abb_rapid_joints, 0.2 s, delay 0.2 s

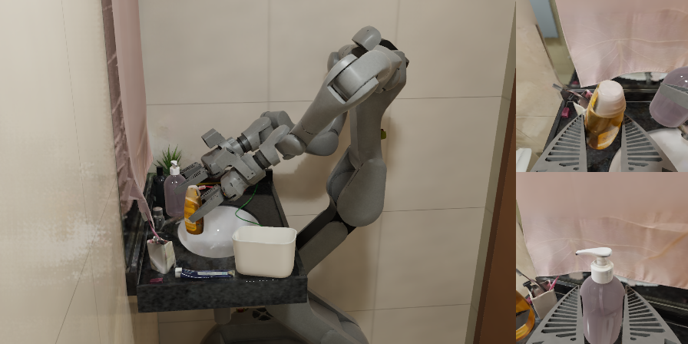R joints -76 4 -35 -116 17 -58 -32, 620 103 183, 87 26 -43, 28 -96 0, 72. L joints -38 65 166 -136 -101 -22 51, 561 256 155, 79 1 -62, 0 -100 0, 61. Camera 534 1786 836, -10 -93 -34, -99 10 0
T_ROB_R: MoveAbsJ [-76.4,3.9,-35.5,-115.9,17.4,-57.5,-31.8], vmax, fine, tool0;
T_ROB_R: g_MoveTo 71.6;
T_ROB_L: MoveAbsJ [-38.0,65.4,166.3,-136.1,-101.5,-21.7,51.2], vmax, fine, tool0;
T_ROB_L: g_MoveTo 61.2;

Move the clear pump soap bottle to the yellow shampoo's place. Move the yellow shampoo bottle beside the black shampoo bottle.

T_ROB_R: MoveAbsJ [-74.8,2.8,-36.4,-110.1,17.3,-52.2,-29.2], vmax, fine, tool0;
T_ROB_R: g_MoveTo 31.8;
T_ROB_L: g_MoveTo 21.1;
